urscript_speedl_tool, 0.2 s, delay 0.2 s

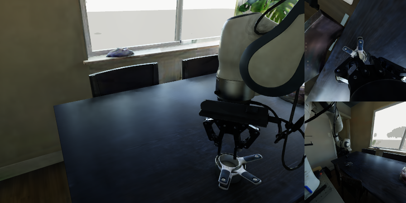R 205 373 434, 4 100 -6, -88 7 46, 36. Camera 486, 0 45 89, 100 0 0

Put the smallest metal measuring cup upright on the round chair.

speedl(in_tool([0.039, -0.001, 0.061, 0.00, 0.00, 0.00]), a=5)
rq_move(152)
